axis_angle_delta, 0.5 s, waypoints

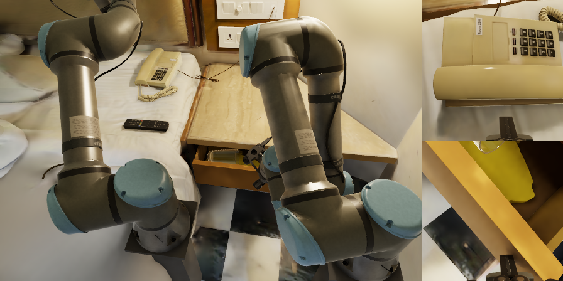R 312 -19 97, 42 8 -91, 71 -65 27, 0. L 757 580 379, -6 -37 -93, -99 14 0, 0. Camera -328 2 1023, 65 17 -74, 17 -98 -8

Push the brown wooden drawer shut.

right position: 3.6 -0.4 0.0; rotation: 0.26 -0.53 -0.81 12.1
left position: 0.0 -0.1 0.0; rotation: -0.72 -0.69 -0.03 0.2; gripper: 0.0
